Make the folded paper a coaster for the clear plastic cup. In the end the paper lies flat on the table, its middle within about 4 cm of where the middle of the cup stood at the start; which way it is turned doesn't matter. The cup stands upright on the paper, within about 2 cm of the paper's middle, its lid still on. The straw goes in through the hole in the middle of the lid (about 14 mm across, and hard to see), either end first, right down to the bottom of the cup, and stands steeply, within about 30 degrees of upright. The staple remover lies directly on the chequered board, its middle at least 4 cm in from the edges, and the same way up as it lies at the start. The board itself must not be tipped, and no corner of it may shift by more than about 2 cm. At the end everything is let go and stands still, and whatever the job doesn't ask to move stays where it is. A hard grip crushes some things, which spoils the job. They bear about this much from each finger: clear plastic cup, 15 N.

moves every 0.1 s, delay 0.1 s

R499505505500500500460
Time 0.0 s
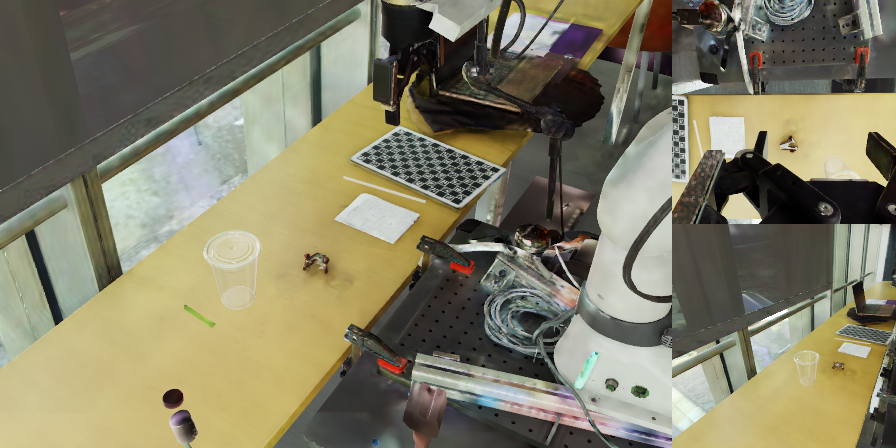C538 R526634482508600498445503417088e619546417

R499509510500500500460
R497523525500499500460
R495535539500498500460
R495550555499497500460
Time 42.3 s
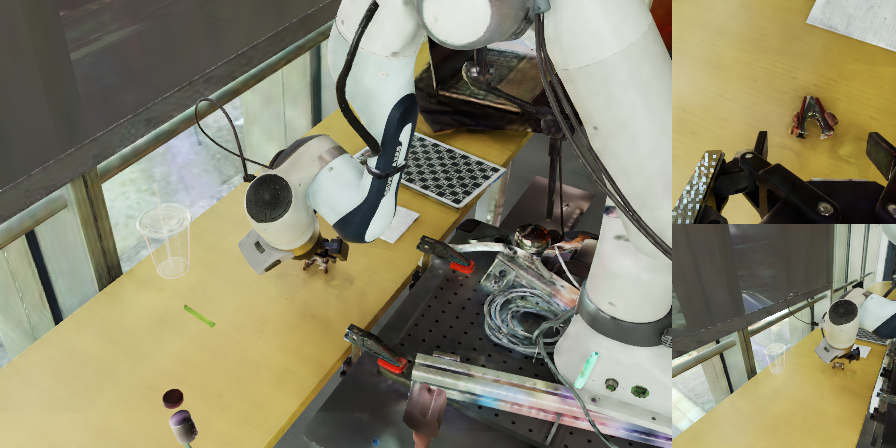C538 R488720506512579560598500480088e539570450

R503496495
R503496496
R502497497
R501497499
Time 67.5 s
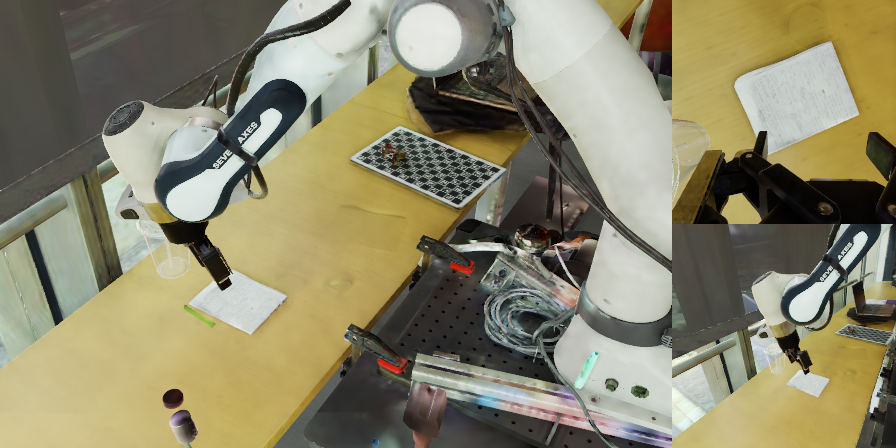C538 R447711482525595519563499423088e530584455

R487485504511467491500
R484492511516470488500
R480498517520473485500
R476506523524476485500
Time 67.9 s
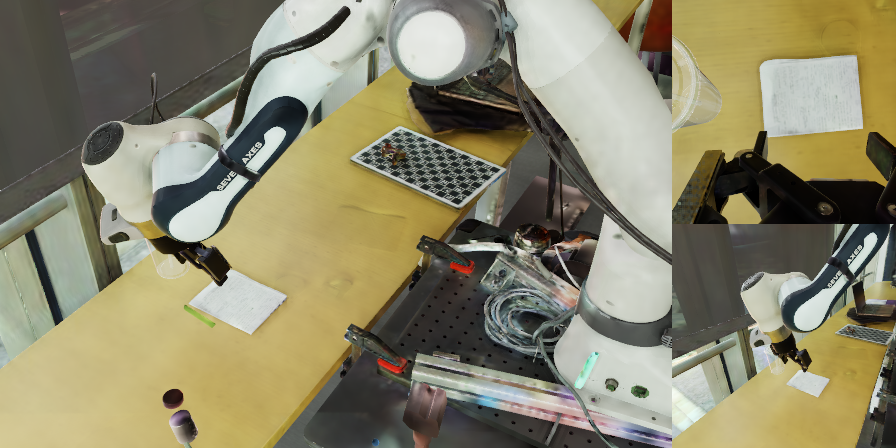C538 R443708482525589538583500444088e527586449

R472512525527477485500
R469515526529478486500
R467514527530478487500
R466512527531478488500
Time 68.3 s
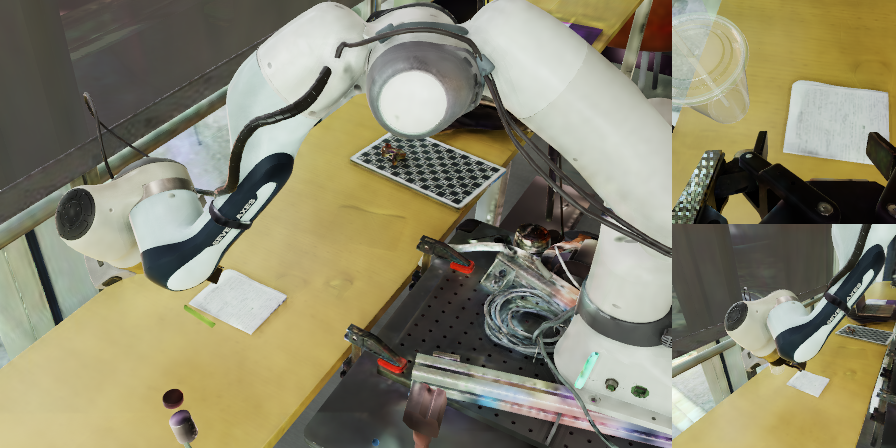C538 R437713487525572565593501464088e521598440

R465510527531479489500
R465508526532479491500
R464507525532479493500
R466506523530481495500
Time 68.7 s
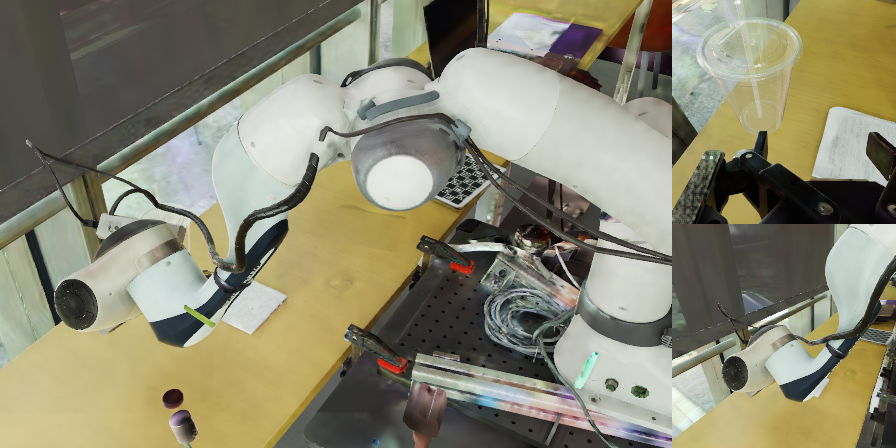C538 R430717493514547587599500484088e517613432

R468504520528483497500
R474501515522487499500
R479498512517490500500
R484495508511494501500
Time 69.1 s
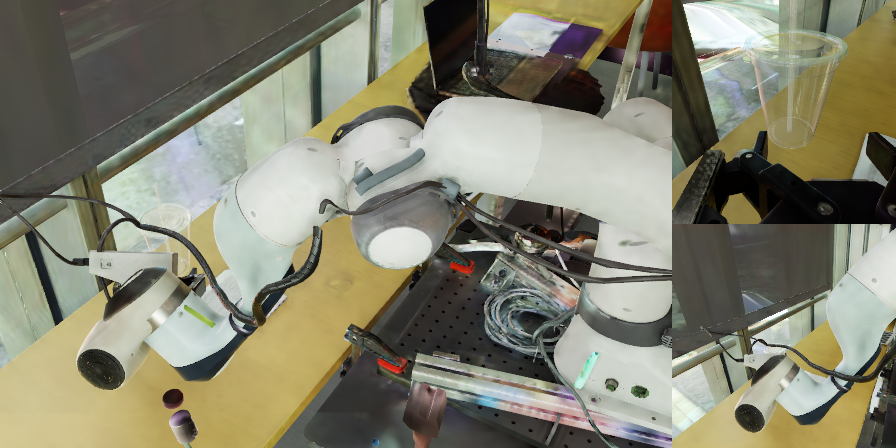C538 R424720498502528596600498498088e516626427

R488492506508496501500
R491491504506498501500
R493491503505498501500
R494492503504499500500
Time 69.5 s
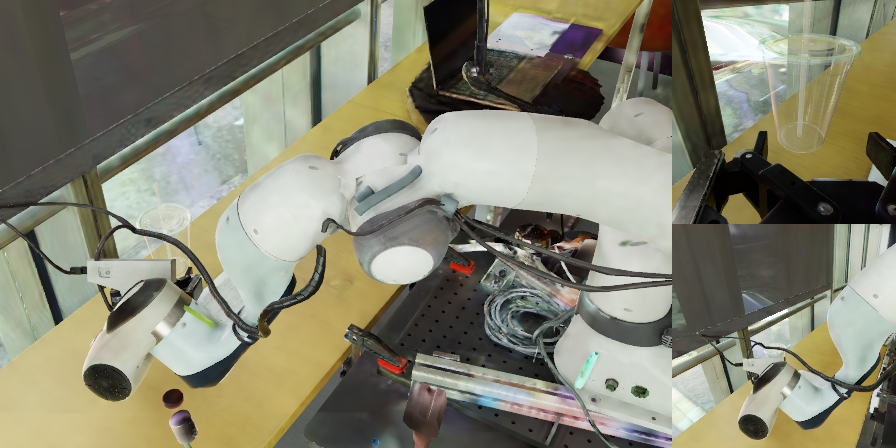C538 R422720498500524597600499500088e516630427

R495493503504499500500
R497495503503499500500
R498498502
hold
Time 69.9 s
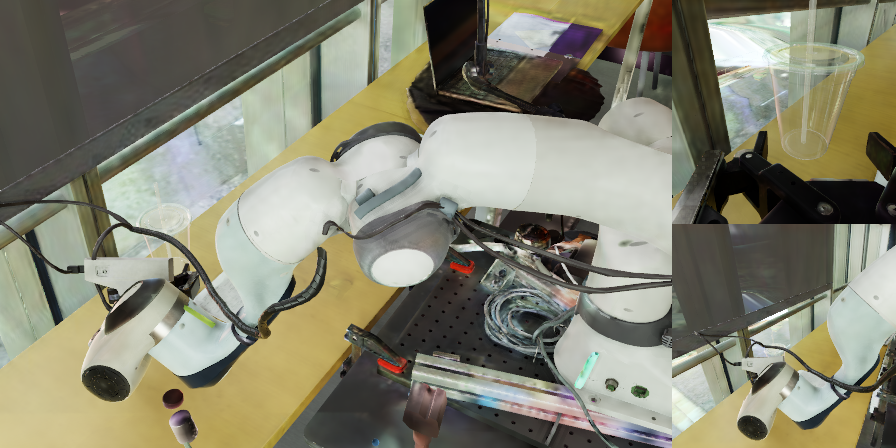C538 R421718499499521598600499501088e516630427

hold
hold
hold
hold
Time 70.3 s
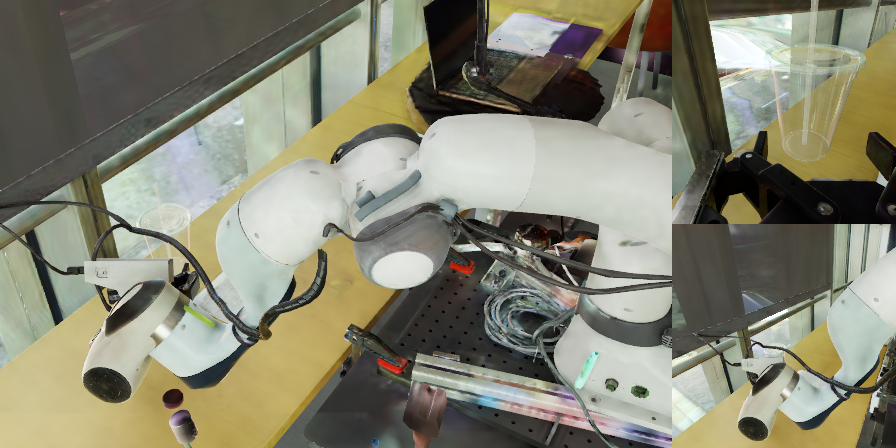C538 R421718499499521598600499501088e516631427

R500500503
R500500507
R500501516
R500502525
R499505533
R498507537
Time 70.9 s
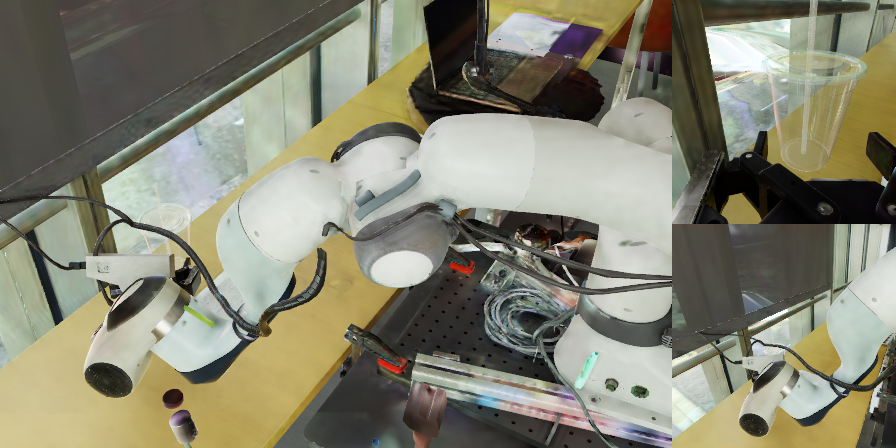C538 R422717504500519598600499500088e516631429

R496508537497499500500
R494509536497498499500
R493508527497498499500
R493508520497497499500
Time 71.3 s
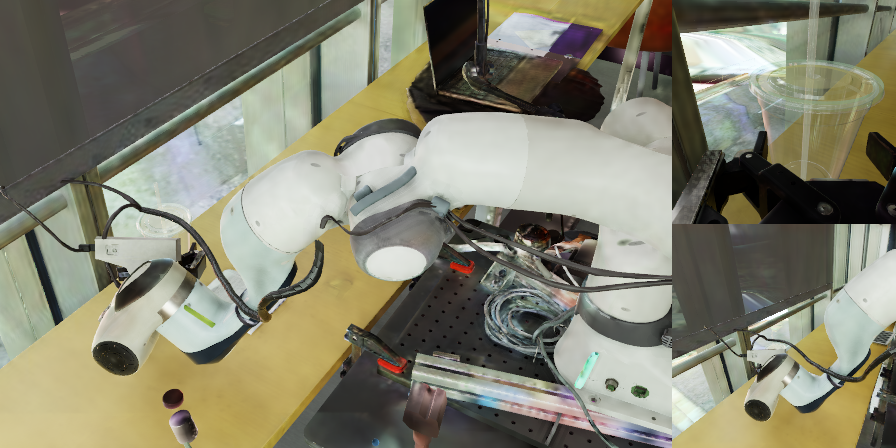C538 R422717515501518598600499499088e516633433

R493508511497497499500
R493507505497497499500
R494506502497498499500
R494506502497498499500
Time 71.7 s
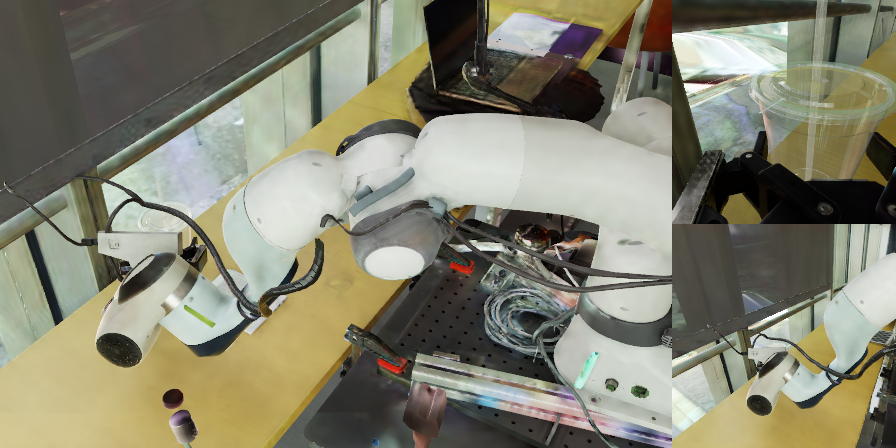C538 R422718517500518598600500500088e517635435

R495506502497498499500
R496505503497498499500
R498504503
R499502502
